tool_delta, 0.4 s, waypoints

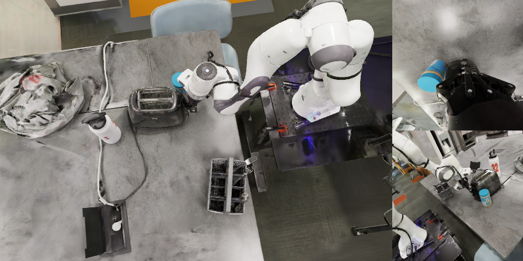R -26 1308 476, -18 98 1, 3 1 -100, 0. Camera 1423, 0 97 26, 100 0 0

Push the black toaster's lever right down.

R507496512500501498500
